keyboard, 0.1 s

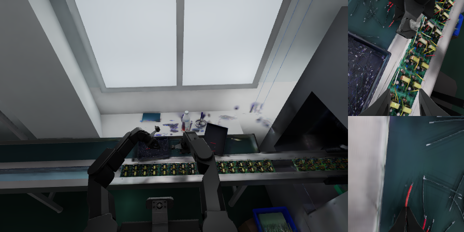R 48 1127 717, -16 98 8, -18 -11 98, 0. L -123 979 667, 62 78 -6, 44 -42 -79, 31. Camera 1141, -1 72 70, 100 2 0

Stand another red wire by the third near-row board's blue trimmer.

R> r8 s3 x1
